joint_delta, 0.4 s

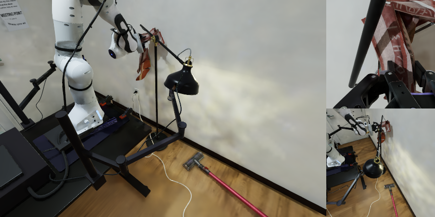R joints -8 14 25 -136 -164 118 58, 672 145 270, 100 2 1, 1 -28 -96, 33. Camera -330 -782 710, 61 45 -65, 60 -80 0

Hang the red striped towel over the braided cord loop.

R543480454498490520536467
